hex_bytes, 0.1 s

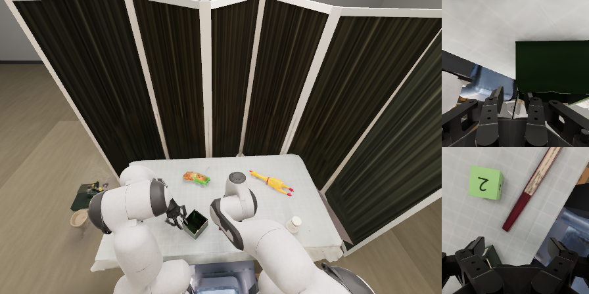R 80 938 425, 0 100 0, 47 0 -88, 85. L -185 1058 417, 58 61 -54, 66 5 75, 30. Camera 1150, 2 72 70, 100 -3 0

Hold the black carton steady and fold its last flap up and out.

8008008008008008000058038067FB7F97F97FDA6D
